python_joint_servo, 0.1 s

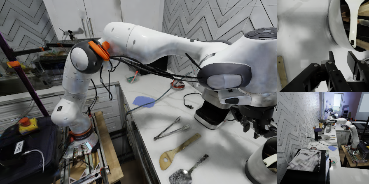R joints -22 25 -28 -79 22 123 132, 581 -522 222, 35 -21 -91, -15 -98 16, 29. Camera 115 -564 573, 36 74 -57, 89 -45 -2
arm.servo_j([-0.379, 0.439, -0.496, -1.378, 0.391, 2.149, 2.311])
arm.gripper.move(0.029)

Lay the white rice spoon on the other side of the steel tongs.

arm.servo_j([-0.543, 0.772, -0.433, -0.909, 0.519, 2.048, 2.389])
arm.gripper.move(0.028)
